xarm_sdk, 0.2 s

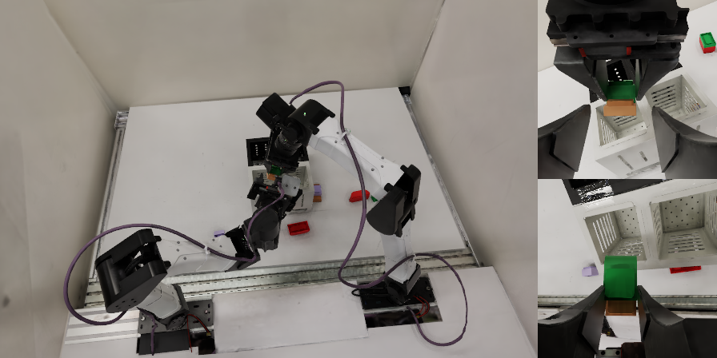R 313 -1 220, 33 17 -93, -23 -94 -25, 31. L 275 8 220, 97 -25 1, -24 -93 -27, 66. Camera -184 49 966, 53 -3 -85, -10 -100 -2
right.set_servo_cartesian([312.7, -1.3, 220.5, -164.8, -15.9, -18.0])
right.set_gripper_position(306)
left.set_servo_cartesian([275.5, 8.0, 220.5, -88.5, -74.2, -105.8])
left.set_gripper_position(653)

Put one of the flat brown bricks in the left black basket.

right.set_servo_cartesian([312.6, -1.2, 220.5, -164.8, -15.9, -18.0])
right.set_gripper_position(203)
left.set_servo_cartesian([275.5, 7.8, 220.9, -87.8, -74.2, -106.4])
left.set_gripper_position(262)
